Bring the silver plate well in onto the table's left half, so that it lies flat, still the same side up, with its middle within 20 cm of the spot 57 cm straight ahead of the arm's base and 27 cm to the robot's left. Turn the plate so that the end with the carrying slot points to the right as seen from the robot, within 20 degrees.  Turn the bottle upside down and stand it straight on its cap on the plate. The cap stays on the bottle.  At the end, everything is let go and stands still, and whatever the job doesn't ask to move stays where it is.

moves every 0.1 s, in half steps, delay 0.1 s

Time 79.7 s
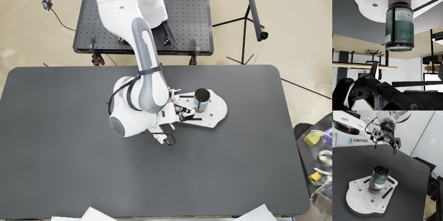C564 R526735376567550555436501577089e469632435

R500502493
R500504496
hold
hold
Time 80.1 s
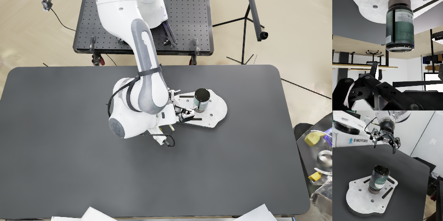C564 R525735375567550555437500577089e469632435

hold
hold
hold
hold
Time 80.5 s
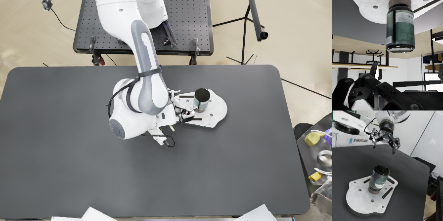C564 R526735375567550555437500577089e469633435

hold
hold
hold
hold
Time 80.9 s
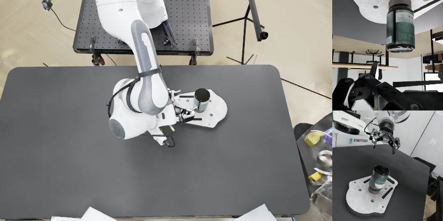C564 R526735375567550555437500577089e469633435

hold
hold
hold
hold
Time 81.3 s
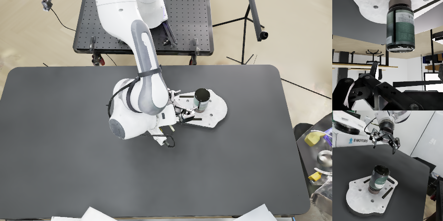C564 R526735375567550555437500577089e469633435

hold
hold
hold
hold
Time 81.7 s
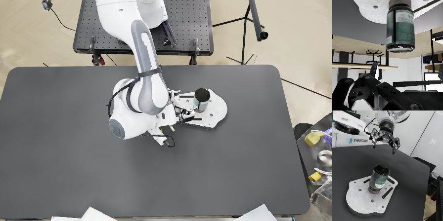C564 R526735375567550555437500577089e469633435

done
